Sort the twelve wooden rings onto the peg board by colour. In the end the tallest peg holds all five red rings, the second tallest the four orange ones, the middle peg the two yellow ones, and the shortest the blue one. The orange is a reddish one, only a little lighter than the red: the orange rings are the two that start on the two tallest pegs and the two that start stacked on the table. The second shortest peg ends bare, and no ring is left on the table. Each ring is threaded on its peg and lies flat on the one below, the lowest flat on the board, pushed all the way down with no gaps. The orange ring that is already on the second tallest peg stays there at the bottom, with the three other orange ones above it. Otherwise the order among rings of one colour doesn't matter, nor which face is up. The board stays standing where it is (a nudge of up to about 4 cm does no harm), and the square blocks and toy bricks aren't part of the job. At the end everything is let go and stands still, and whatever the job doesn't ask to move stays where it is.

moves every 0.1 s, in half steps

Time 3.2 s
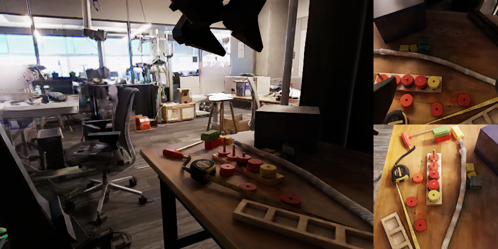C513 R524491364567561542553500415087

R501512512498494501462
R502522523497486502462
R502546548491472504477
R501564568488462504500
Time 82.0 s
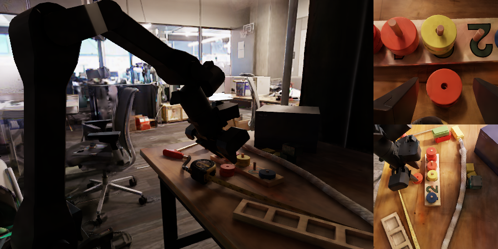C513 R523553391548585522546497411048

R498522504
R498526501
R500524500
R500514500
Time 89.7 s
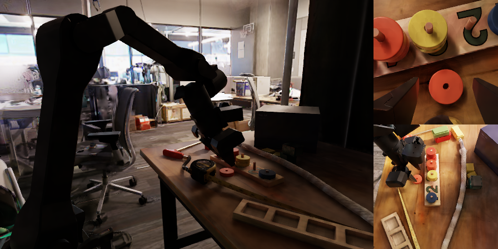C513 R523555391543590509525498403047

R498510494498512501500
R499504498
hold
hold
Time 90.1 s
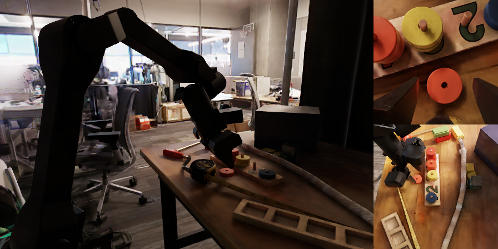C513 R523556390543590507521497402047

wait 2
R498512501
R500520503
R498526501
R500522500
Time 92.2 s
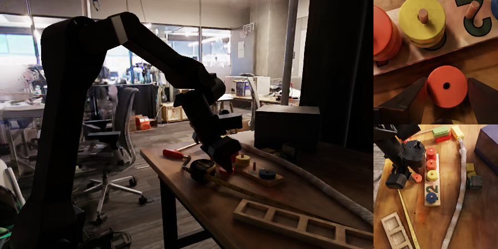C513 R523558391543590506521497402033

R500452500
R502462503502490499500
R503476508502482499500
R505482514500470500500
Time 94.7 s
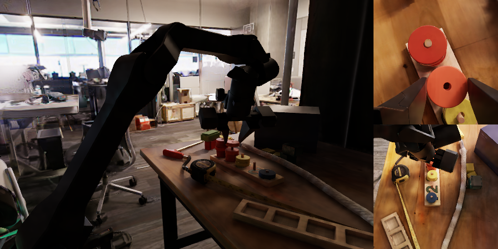C513 R527547406494590543599502510033

R500510500
R502508499
R500512500
R500512500
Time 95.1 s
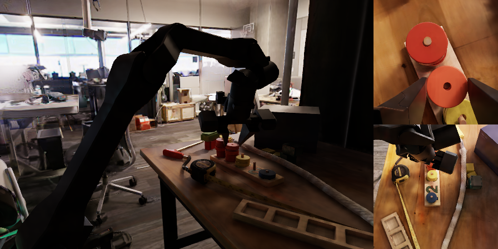C513 R527549406494590543599502510033

R500508500
R500504500
hold
hold
R500500500500500500516
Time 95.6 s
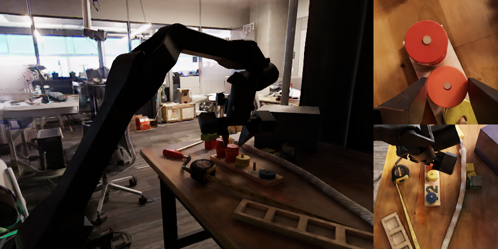C513 R527550406494590543599502510033

R500500500500500500516
R500500500500500500508
hold
hold
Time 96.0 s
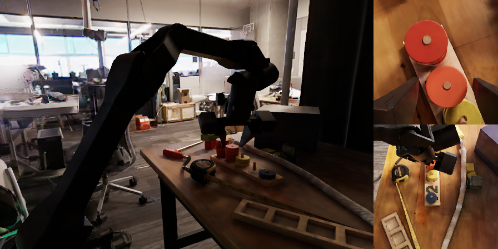C513 R527550406494590543599502510047

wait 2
R498488501500494500500
R497476500500488500500
R494468485503504498500
R489466471506524498500
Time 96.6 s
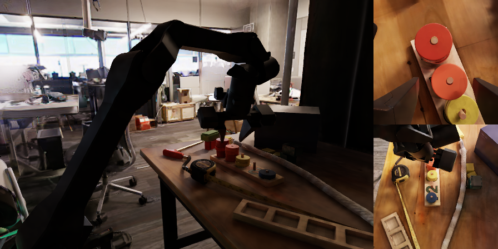C513 R526545405495590544599501511047

R482454454509546499500
R478438440513558498500
R476434434515564497500
R477434436515564497500
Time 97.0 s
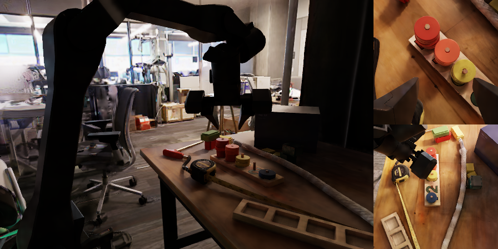C513 R523533394516586549596499471047

R479448446512554499500
R483456455510544500500
R488472469507528500500
R492482479504520499500
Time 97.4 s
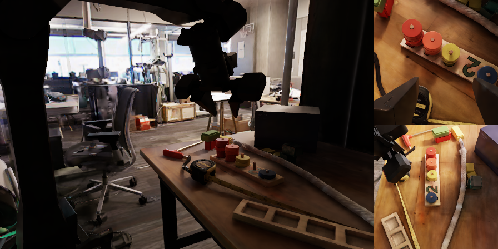C513 R520524386531583547584500446047

R496492491502510499500
hold
hold
hold
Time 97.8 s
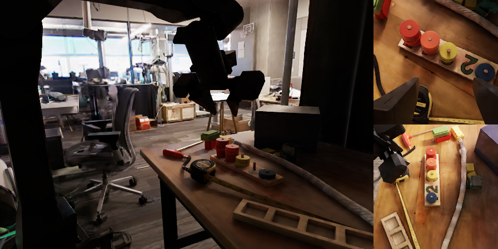C513 R520524385533582546582499443047

hold
hold
hold
hold
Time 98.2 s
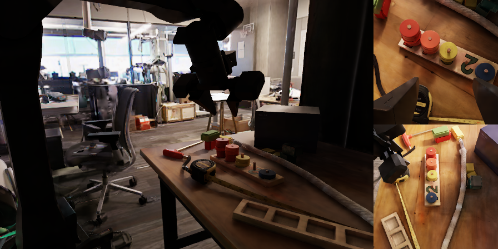C513 R520524385532582546582499443047

hold
hold
hold
hold
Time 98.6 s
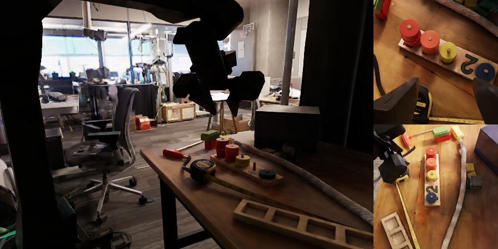C513 R520524385532582546582499443047

hold
hold
hold
hold
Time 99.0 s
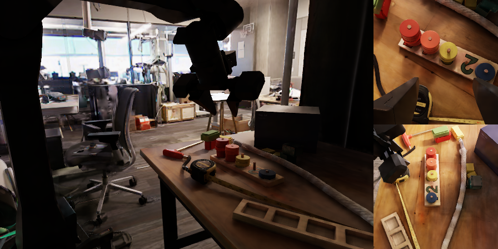C513 R520524385532582546582499443047

done
